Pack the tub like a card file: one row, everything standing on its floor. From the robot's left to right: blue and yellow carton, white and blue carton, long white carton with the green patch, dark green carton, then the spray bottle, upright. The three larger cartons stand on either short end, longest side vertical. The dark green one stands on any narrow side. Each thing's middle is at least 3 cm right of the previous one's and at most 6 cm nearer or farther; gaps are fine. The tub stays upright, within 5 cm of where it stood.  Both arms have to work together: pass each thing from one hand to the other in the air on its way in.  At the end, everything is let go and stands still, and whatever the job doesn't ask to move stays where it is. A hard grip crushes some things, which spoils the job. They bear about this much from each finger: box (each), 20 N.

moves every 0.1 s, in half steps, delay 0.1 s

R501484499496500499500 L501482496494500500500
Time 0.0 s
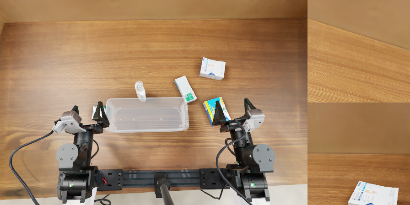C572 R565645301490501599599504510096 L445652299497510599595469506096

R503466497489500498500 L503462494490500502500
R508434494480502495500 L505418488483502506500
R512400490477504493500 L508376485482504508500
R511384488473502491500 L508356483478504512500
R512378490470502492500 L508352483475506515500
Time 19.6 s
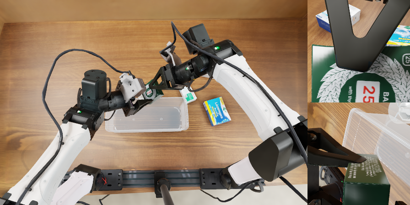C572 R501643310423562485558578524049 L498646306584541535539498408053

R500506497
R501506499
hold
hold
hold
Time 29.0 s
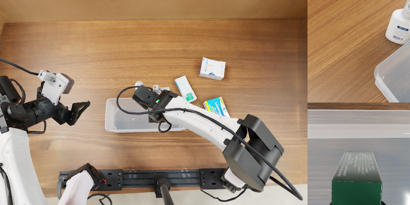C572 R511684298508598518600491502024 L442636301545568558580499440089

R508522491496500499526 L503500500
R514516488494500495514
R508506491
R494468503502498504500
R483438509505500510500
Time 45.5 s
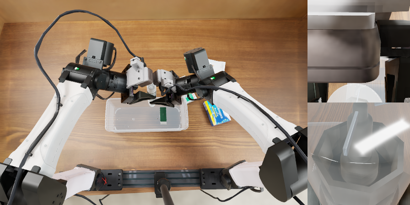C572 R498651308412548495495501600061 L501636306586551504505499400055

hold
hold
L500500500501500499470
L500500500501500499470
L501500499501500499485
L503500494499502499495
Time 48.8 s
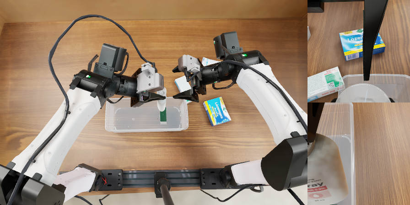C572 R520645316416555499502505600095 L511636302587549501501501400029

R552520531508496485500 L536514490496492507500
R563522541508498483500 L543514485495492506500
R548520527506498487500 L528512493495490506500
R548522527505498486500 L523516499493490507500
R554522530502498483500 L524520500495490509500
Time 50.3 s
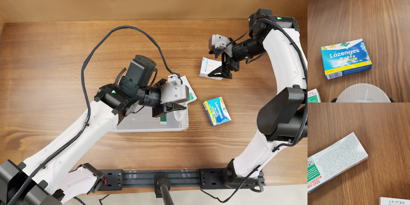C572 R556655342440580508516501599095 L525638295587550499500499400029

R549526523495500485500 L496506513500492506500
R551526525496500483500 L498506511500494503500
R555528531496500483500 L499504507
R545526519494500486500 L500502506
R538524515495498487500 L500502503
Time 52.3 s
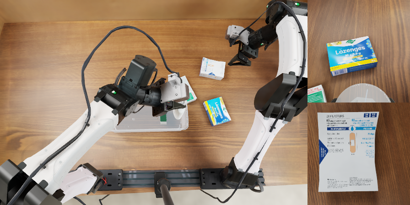C572 R578661355460591511524499597095 L525639296586551503504499400029

R494510492496496502500
R494510492496496502500
R494508495
R494508495
R496508496
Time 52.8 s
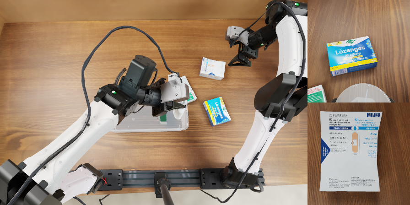C572 R578662354460591509522499598095 L525639296586551503504499400029

R496506496
R497504497
hold
hold
hold
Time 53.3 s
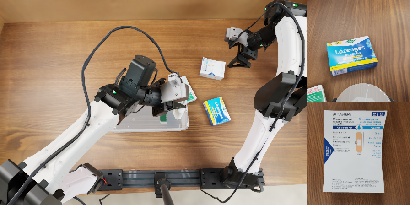C572 R577663353460591508522501598095 L525639296586551502503499400029

hold
R489508498 L501522501497500503500
R477518495 L502546504
R464534497 L500572503
R453530501506500500500 L497582497
R459506503508500500500 L496562496
R466506504507502501500 L497554497
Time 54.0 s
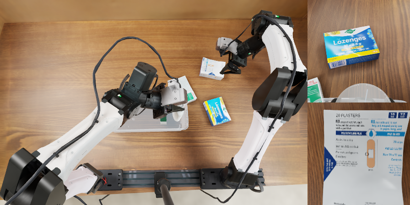C572 R572678351459591502520507598095 L525652296585552501503497400029

R475510510508504500500 L500548500
R475518507506504500500 L499552499
R475514504504504501500 L496548496
R482498505506504500500 L497528497
R489498506506504500500 L499524499
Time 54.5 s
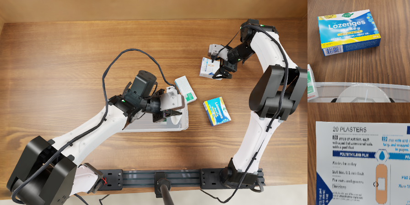C572 R568687351459591502520507598095 L525662296585553501503497400029

R492498509507504501500 L500524500
R493500507506504500500 L499530499
R493498507 L499528499
R493498507 L499522499
R493498507 L499518499
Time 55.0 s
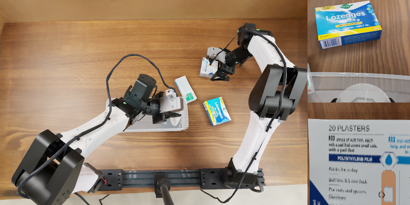C572 R568691351459591504521506598095 L525667296585552502503497400029

R493496507 L499514499
R494494513507502501500 L500512500
R495496517508502500500 L499514501501500501500
R496496516507502501500 L497516500
R495494512 L497516500
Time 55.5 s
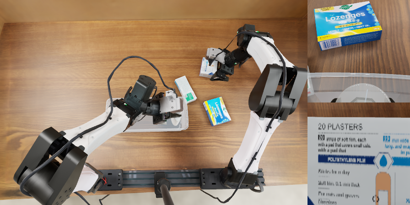C572 R568692352460591506521503598095 L526667296586550501502499400029

R495494509 L494516500
R495494509 L494516500
R493494507 L494516500
R495494509 L496516499
R495494506 L496516499
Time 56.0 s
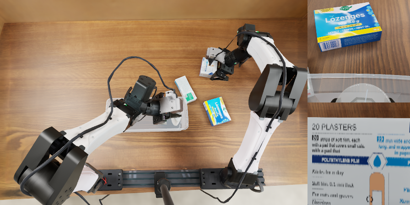C572 R568692353460591507521502598095 L526667296586550501502499400029

R493494505 L494516500
R494494503 L496514502
R496494504 L496514502
R499494501 L496514502
R500496503 L496514502
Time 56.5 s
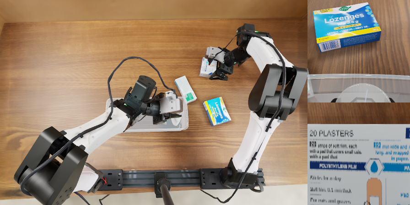C572 R568692353459591507522502598095 L526667295587550501501499400029

R500496503 L496514502
R500496503 L496514502
R500496503 L496512502
R500496503 L494512500
R500496503 L496512502
R500496503 L497512500
R500496503 L497512500
R501496501 L496512502
R501496501501500499471 L496512502497496503527
R501496501501500499471 L496512502497496503527
R501496501501500499486 L499498501500498500514
R501496501 L500490506
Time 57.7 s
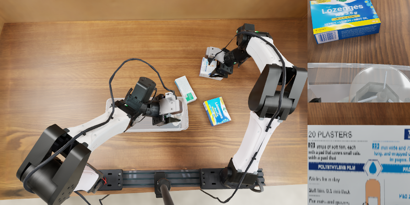C572 R567692353459591507522502598069 L525670295585552501502497400055

R501496501 L505460510507498495500
R501496501 L508430512510500492500
R501496501 L509418517512500492500
R503462511509502502500 L514376518515502487500
R507426520513504506500 L514338518516504482500
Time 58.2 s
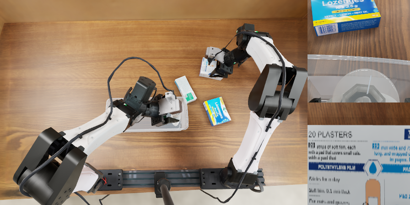C572 R567692353459591507522502598069 L523669294582557501505494400055

R505428521513504506500 L516350518519504479508
R499404516516506515500 L498360520508496480508
R493394499514508521500 L474378517487490485505
R475402477510510525500 L466388520481484485500
R460414466508510527500 L473388524486486479500
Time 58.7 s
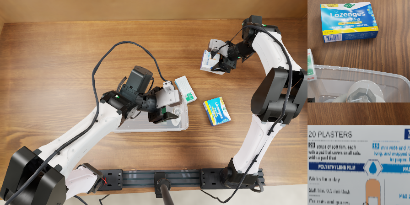C572 R566676355454587516524495597069 L519654297581558503513486402063

R445434450501508528500 L474402517486488479500
R438456446500508527500 L474412514483488480500
R425466443498508526500 L474410514483488480500
R421466439498508526500 L474408514485488481500
R446474456497506519500 L488412513495492479500
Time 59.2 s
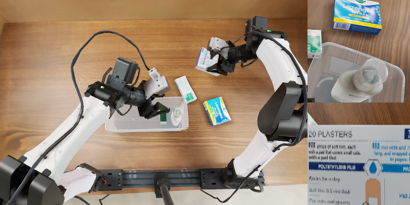C572 R554666346444579523529493595069 L510649299581559502526468409063

R448474456497506519500 L489418515496492480500
R444478455497508519500 L485426513489492482500
R431474442497506521500 L478426518485490484500
R448478456495506517500 L490432517494494483500
R451478456494506519500 L490434517492492482500
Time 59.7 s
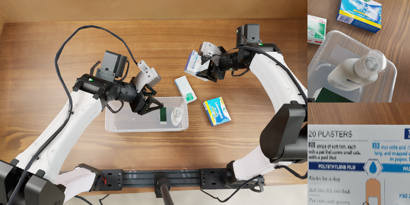C572 R543660339437573527532493595069 L504646301580559502534456417063

R447482452495508520500 L482436516488490484500
R432478441495506520500 L473432521482486484500
R451482453494506516500 L485434519492492485500
R454482455494508516500 L484436521492490485500
R451488453494510516500 L478434521489488485500
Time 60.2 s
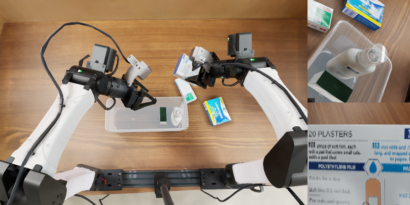C572 R532654332432566532535492593069 L498643302580560500542445428063

R439486442492508517500 L471434525487484485500
R436482442492510517500 L470434527487484485500
R439484445491512516500 L470434524485484487500
R442488445489514515500 L470436527487482488500
R469500463489512509500 L483442525497488486500
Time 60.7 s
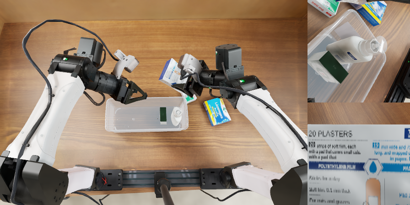C572 R517647321425556535537492593069 L490640304579562499552433447063

R470502467489514509500 L484442523497488486500
R464502468492514509500 L480442522491486486500
R456498460493512510500 L476440524491484486500
R473502473492514506500 L484444523498488487500
R482508481490514505500 L490446523501490487500
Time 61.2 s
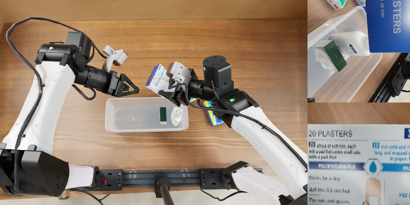C572 R507642313421549537539495592069 L484637306578562498557428461063

R485512487492514503500 L491446522501490487500
R484512485493512502500 L490450520501490487500
R488512486494512500500 L492452520502490486500
R492512490496510502500 L495452520504492487500
R500516497496510499500 L499454518506492487500
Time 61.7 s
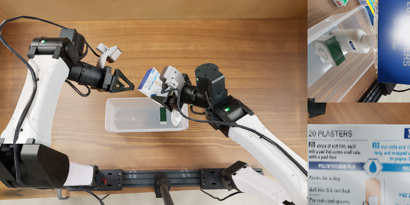C572 R502641309420546538542498591069 L481635307578562496558425469063

R501520499494510497500 L501458517506494487500
R499522499496508496500 L501462514506494487500
R496522496496508499500 L502464513504494487500
R493522496497508497500 L501464511502494489500
R499524499496508496500 L502464513504494487500
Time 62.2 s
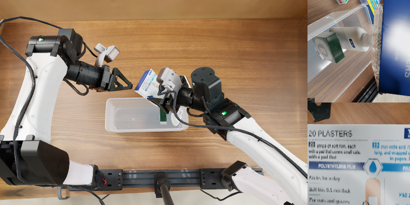C572 R499641308420545539544499590069 L480635307578562495559423474063

R504522501496508496500 L504462517508494488500
R509520505496506496500 L504460517511496488500
R507520504497506497500 L505460515511496488500
R507520504498506496500 L505460515512496487500
R507520504498504496500 L506468511511496488500
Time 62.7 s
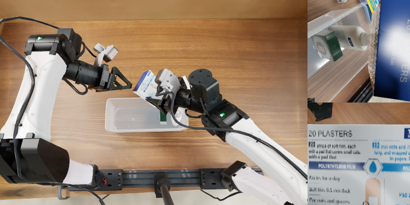C572 R499641308420545540545500589069 L479634308579561496558422475063

R506516503498504496500 L505476507507498493500
R504512501 L503482503504500496500
R503508503 L501488501
R501504501 L500496500
hold
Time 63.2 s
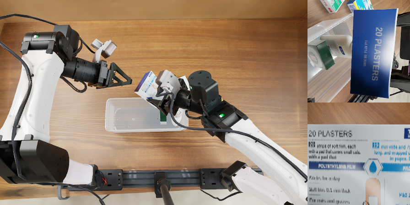C572 R500643308422547541546500589069 L480631309582557498555421473063

hold
L514504494501502499500
L529510489503504497500
L550516489501504496500
L562522486495506493500
L556524486490504493500
L545528487487500496500
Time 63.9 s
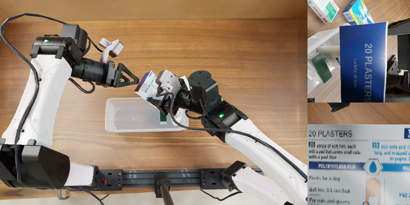C572 R500643308422547541546500589069 L487632311583555500552421467063

L538528485487500499500
L533526481489500501500
L527524482490500502500
L525524482490500502500
L521520486493500502500
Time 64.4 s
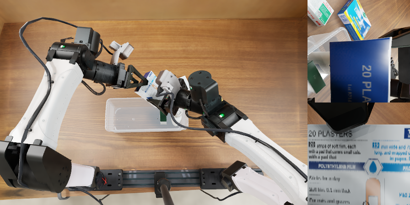C572 R500643308422547541546500589069 L493636311584554499551420469063

L519520491493500502500
L520518493493500502500
L518518492493500502500
L514518491493500502500
L509520490492500503500
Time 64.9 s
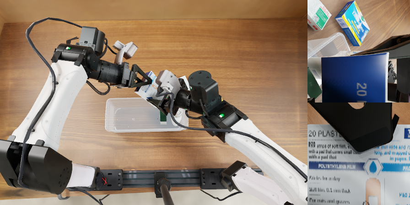C572 R500643308422547541546500589069 L495636312584554500551420469063

L506520487492500503500
L506520487493502502500
L506520487494502503500
L506520487494502503500
L507514490
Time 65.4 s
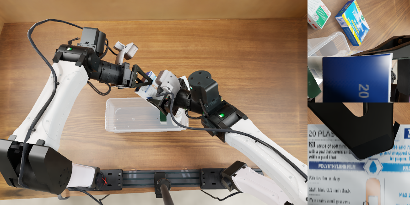C572 R500643308422547541546500589069 L496637311584554499551419471063

L503508494
L500506497
hold
hold
hold
